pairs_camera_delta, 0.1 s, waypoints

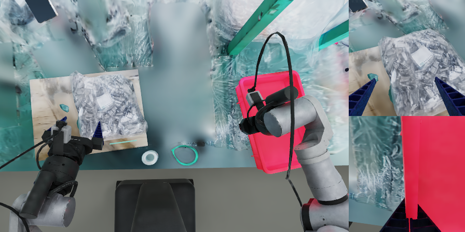R 272 40 827, -10 8 99, 97 -24 11, 4. L -294 18 713, 5 -75 66, 98 15 10, 103. Camera 849, 10 -8 -99

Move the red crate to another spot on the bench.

R: position x=-35 y=+15 z=-5 rotation rx=+1.7 ry=-1.3 rz=-16.8 grip=-4
